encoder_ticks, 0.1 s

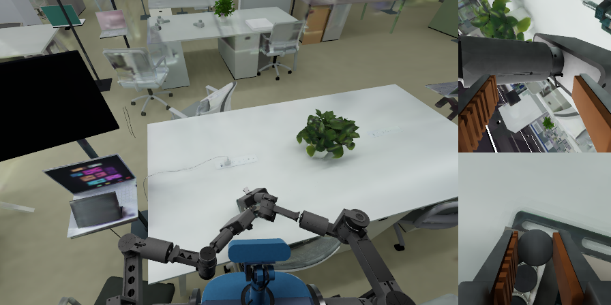R joints 17 95 -59 -116 -59 -141, 549 -24 99, 49 30 -82, 52 -86 0, 18. L joints -25 76 -118 -24 66 37, 385 -27 272, 72 -60 -35, 6 55 -83, 43. Camera -41 78 1137, 67 -2 -75, -3 -100 0
2247,3125,1376,726,1379,445,18,1767,2916,708,1777,2798,2467,43

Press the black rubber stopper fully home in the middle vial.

2246,3128,1379,723,1380,446,13,1767,2916,708,1777,2798,2467,42
